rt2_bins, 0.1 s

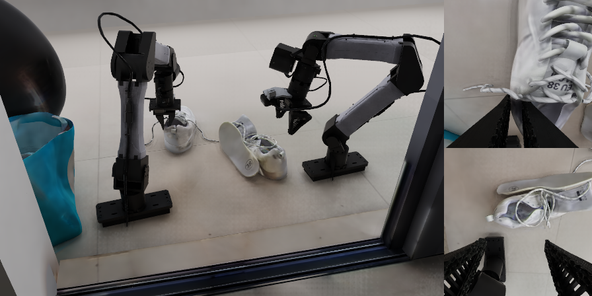R 82 -168 153, 3 25 -97, 100 -4 2, 94. L 320 154 60, -3 4 -100, -23 -97 -3, 18. Camera -857 335 778, 79 -25 -57, -31 -95 0

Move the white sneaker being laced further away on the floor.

0 127 130 127 128 128 131 0 128 128 128 128 128 128 255
